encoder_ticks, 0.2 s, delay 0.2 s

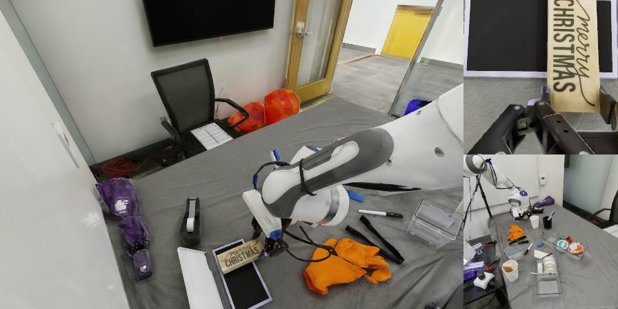R joints 45 45 -15 -105 71 151 73, 565 358 35, 8 42 -90, 98 -22 -1, 52. Camera 307 606 660, 66 -43 -61, -56 -82 -3
2555,2564,1876,849,2852,3764,2882,52

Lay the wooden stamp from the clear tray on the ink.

2542,2587,1888,877,2859,3767,2869,13
